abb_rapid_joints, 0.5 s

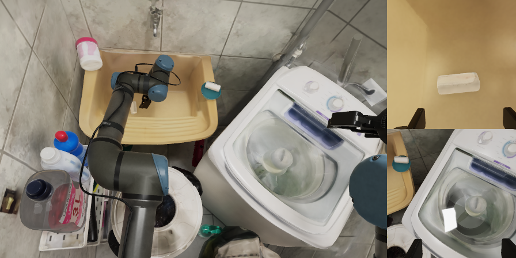R joints -81 -92 -71 -84 88 5, 607 -264 1310, 41 2 -91, 6 -100 0, 88. L joints -79 -171 -24 -79 111 -100, 872 360 696, -13 37 -92, 94 35 1, 88. Camera 285 91 1721, 45 -3 -89, 24 -96 15
T_ROB_R: MoveAbsJ [-80.8,-92.5,-71.0,-83.9,88.4,5.5], vmax, fine, tool0;
T_ROB_R: g_MoveTo 87.6;
T_ROB_L: MoveAbsJ [-78.7,-170.8,-23.9,-79.3,111.3,-100.1], vmax, fine, tool0;
T_ROB_L: g_MoveTo 87.6;

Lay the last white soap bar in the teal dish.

T_ROB_L: MoveAbsJ [-77.4,-172.7,-22.6,-81.1,112.5,-104.6], vmax, fine, tool0;
